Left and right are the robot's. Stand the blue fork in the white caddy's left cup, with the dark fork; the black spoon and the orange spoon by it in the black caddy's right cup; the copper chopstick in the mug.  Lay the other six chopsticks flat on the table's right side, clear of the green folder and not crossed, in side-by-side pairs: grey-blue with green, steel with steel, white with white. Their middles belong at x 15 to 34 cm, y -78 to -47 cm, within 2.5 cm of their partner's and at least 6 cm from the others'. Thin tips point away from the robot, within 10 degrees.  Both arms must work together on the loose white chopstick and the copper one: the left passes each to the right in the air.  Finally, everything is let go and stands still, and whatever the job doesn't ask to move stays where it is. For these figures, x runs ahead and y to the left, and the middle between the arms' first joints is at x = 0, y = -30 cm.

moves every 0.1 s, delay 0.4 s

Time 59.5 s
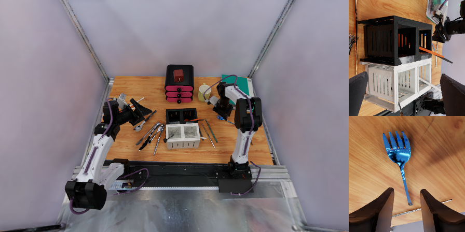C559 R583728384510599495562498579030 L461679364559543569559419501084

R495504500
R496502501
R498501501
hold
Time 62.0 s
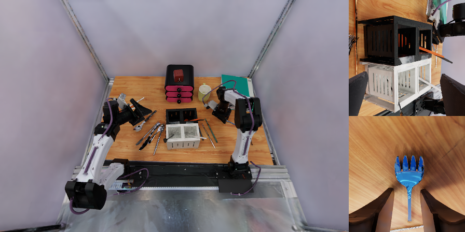C559 R582736383505600495555501584030 L461679364559543569559419501084

R502502498
R502502498500498499470
R502502498500499499470
R501502497500499500480
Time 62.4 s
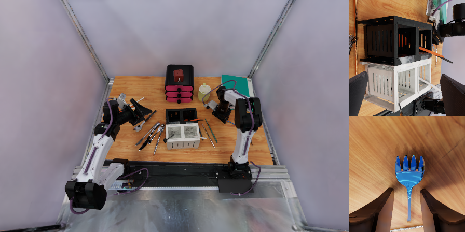C559 R582736383505600495554501584030 L461679364559543569559419501084

R499502494
R499502494
R499502494
R499502494
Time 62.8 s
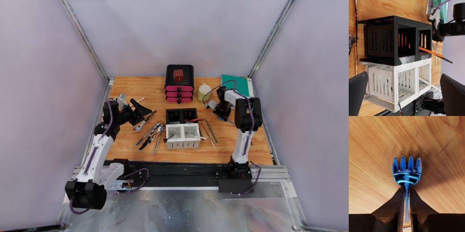C559 R583736384507600497554499584005 L461679364559543569559419501084

R499502494
R499499494
R499496494
R494480492500501502496
R489463490501502503496
R475445484505506508496
R463430483510509511496
R452423481515512514496
R459444484511509512496
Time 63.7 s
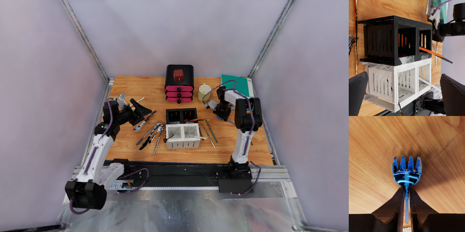C559 R583735384507600497553499585005 L461679364559543569559419501084

R457450480509510513496
R456454476507512514496
R449446473509514516496
R443435473513514517496
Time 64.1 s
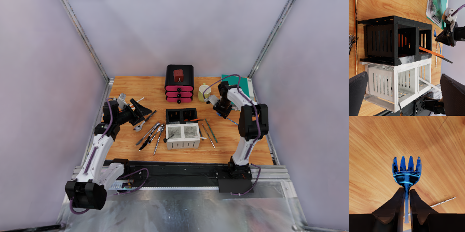C559 R576718381498600508559494581005 L461679364559543569559419501084

R443431474515515518496
R445432476514516519496
R445431479515516519496
R446429480515517520496
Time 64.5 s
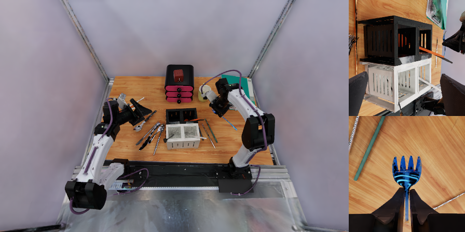C559 R564704375488598518566494575005 L461679364559543569559419501084

R447427480516517520496
R450426480516518519496
R452427481517519519496
R454430483517520519496
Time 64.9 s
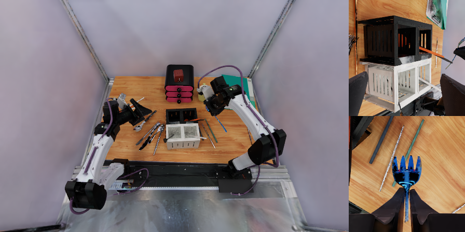C559 R548687368476591533575495566005 L461679364559543569559419501084

R456432486517521519496
R458450496517521519496
R458468506517521519496
R465485514514519516496
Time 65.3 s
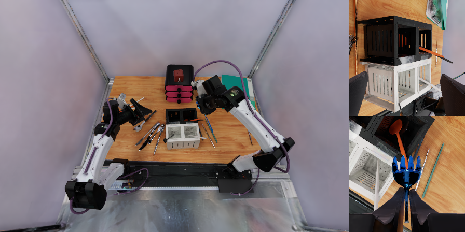C559 R533671362467582546580499560005 L461679364559543569559419501084

R467495520513516515496
R469497522512514514496
R469498521512512513496
R470495518511509513496
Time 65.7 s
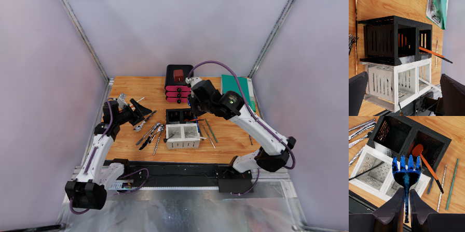C559 R518658356462569562587504548005 L461679364559543569559419501084

R473493516511508512496
R478490513510507512496
R480489511509506511496
R482489509508505509496
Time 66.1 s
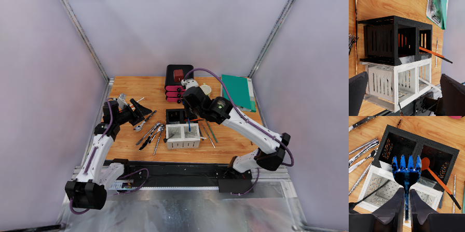C559 R511662360465563570592507540005 L461679364559543569559419501084

R483490509507505509496
R484491508507505508496
R484493507507504508496
R486492505506504507496
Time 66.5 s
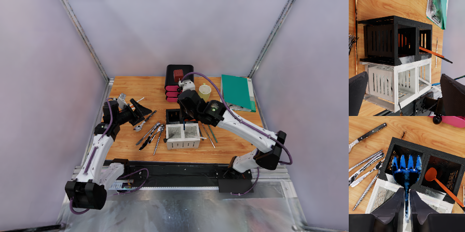C559 R506664362465558574593510536005 L461679364559543569559419501084

R488490504506503507496
R490488504505503506496
R492488503505503506496
R492488502504502505496
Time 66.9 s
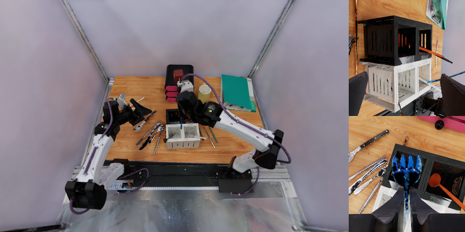C559 R504665364465555576593511535005 L461679364559543569559419501084

R492488502504502505496
R493489501503502505496
R496491502503502504496
R498493502502501503496
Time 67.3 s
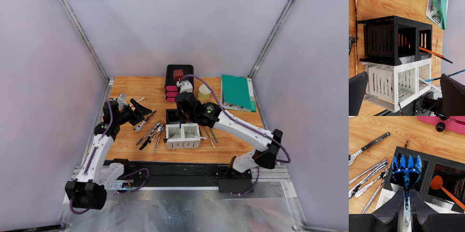C559 R503665364465553577593512534005 L461679364559543569559419501084

R499495501
R500497500
R501498499
R501498499
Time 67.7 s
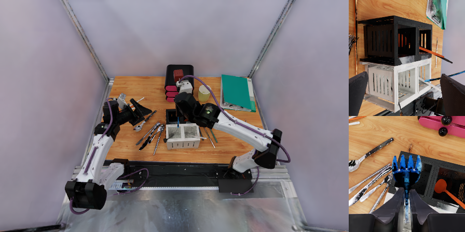C559 R501664365465550579593514533005 L461679364559543569559419501084

R501498499
R501498499
R501498499
R501498499
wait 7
R500502499
R500507499
R500517499
R500527500
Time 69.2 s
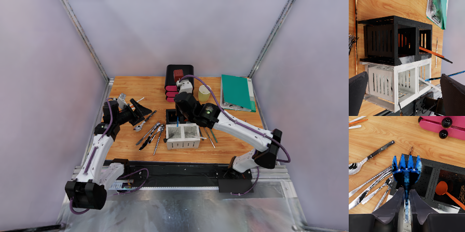C559 R501663365465549580593515533005 L461679364559543569559419500084

R499539499
R497542500
R494545497
R492544493
R492533493502500503496
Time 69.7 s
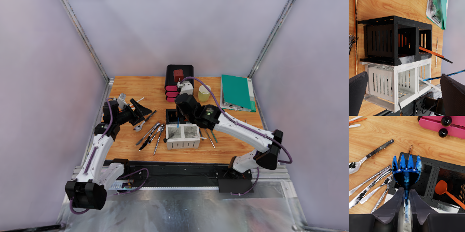C559 R502666365465549580593515533005 L461679364559543569559419500084

R493529492502501503496
R495525495503502504496
R498527494502503503496
R499525495502503502496
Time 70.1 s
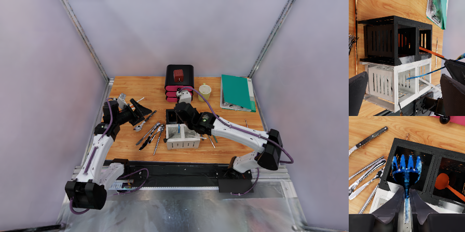C559 R501680363465552578593512534005 L461679364559543569559419500084

R501520496502503502496
R502517497502503502496
R504518496502503501496
R505516496502503501496
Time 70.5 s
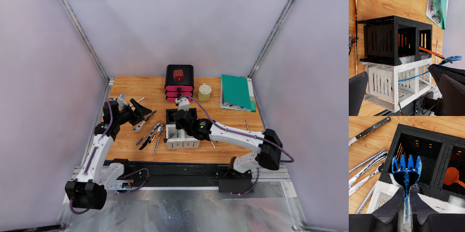C559 R500688360463551578593513535005 L461679364559543569559419500084

R505514496502502501496
R505512498501502501496
R505512498
R505513497
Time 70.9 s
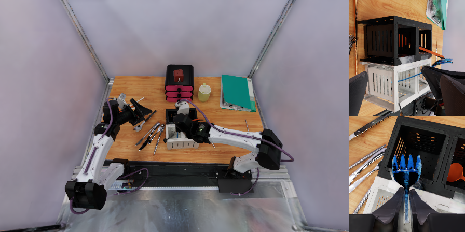C559 R499692358463551578593514535005 L461679364559543569559419500084

R506513497
R505512497
R505509499
R504508499
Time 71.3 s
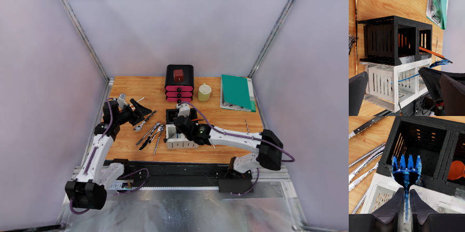C559 R500694357463550578593515535005 L461679364559543569559419500084

R505508499
R505509499
R504508500
R502504501
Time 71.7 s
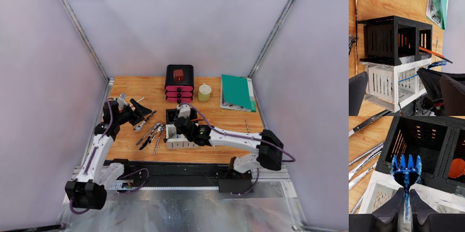C559 R500695357462550578592515535005 L461679364559543569559419500084

hold
hold
hold
R501502499
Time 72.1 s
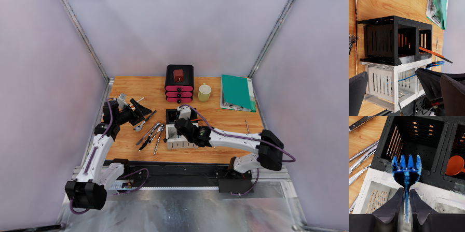C559 R501697357464550579593514534005 L461679364559543569559419500084

R501502499
hold
hold
hold
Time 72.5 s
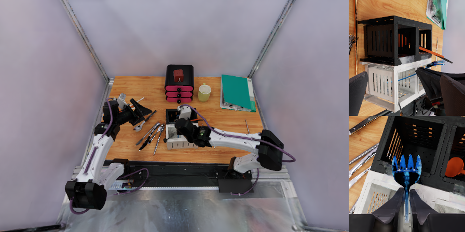C559 R501696357464549579593515533005 L461679364559543569559419500084

R500501499500500500517
R500501499500500500517
R500501499500500500515
hold
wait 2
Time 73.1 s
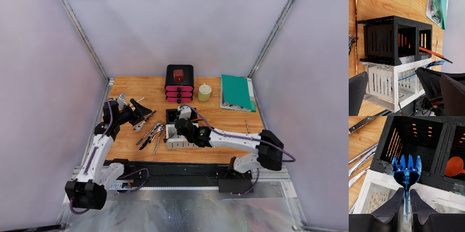C559 R501697357464549579593515533012 L461679364559543569559419501084

hold
R500499500
R500498500
R503487493
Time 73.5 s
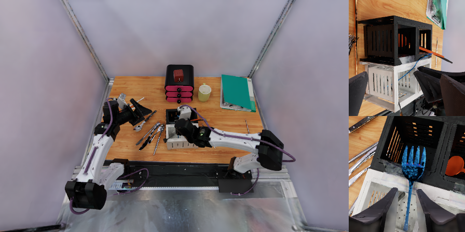C559 R501697357464549579593515533020 L461679364559543569559419501084

R506477487
R512470481497498497500
R516466480493497495500
R519476484488495490500
R522492484483491486500
R525507483478489482500
R527513483476487481500
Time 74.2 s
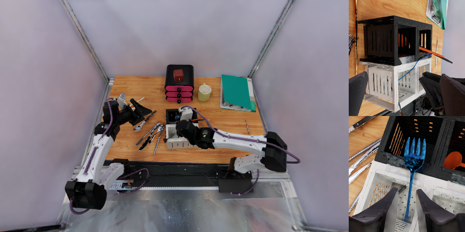C559 R503692353463549579593515534020 L461679364559543569559419501084

R526511483476486481505
R524512481475484481505
R523513480474484480506
R524512479474483480500
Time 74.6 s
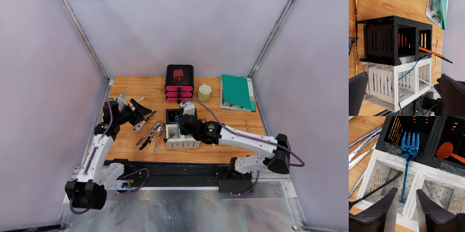C559 R508686349463561570592512537020 L461679364559543569559419501084

R525510479474483481500
R526509478474484482500
R527507478474484482500
R526506478474484483500
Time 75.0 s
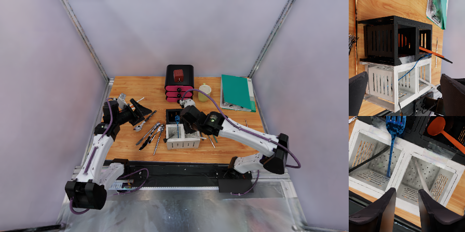C559 R514687347468578554589506545026 L461679364559543569559419501084

R527505478473484483505
R527504478473485483505
R527504477473485484505
R527504477473486484500
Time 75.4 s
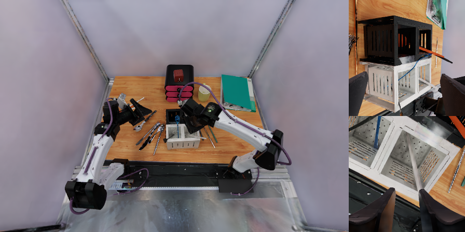C559 R520689344477591534584502554027 L461679364559543569559419501084

R523509478477488488500
R518513482482491491500
R513514484486494494500
R511516486488496495500
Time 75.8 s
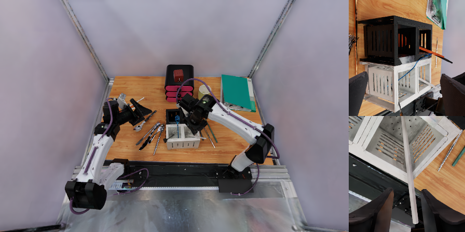C559 R526690341488598516578500562031 L461679364559543569559419501084

R509513488489497496500
R507512491490498497500
R505511492491499498500
R504513493492499498500
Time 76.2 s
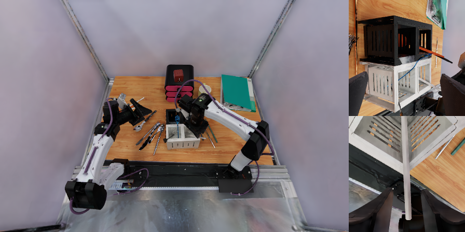C559 R530694338497600502572501569032 L461679364559543569559419501084

R503513493492500499500
R502513494493500499500
R502510494493500499500
R502507494493500499500
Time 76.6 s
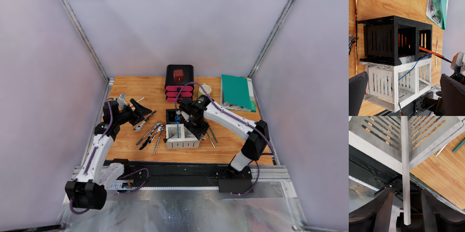C559 R532696337499600499571501571032 L461679364559543569559419501084

R502504494493500499500
R503504493493500499500
R503504493493500499500
R504504493493500499500
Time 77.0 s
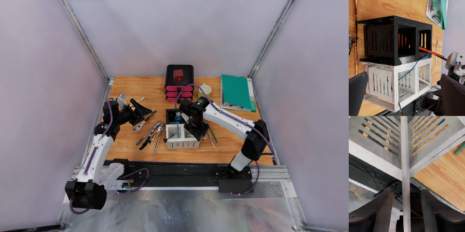C559 R532699337499600499571501571032 L461679364559543569559419501084

R504503494493500499500
R503502495495500499500
R503501495496500499500
R503499496
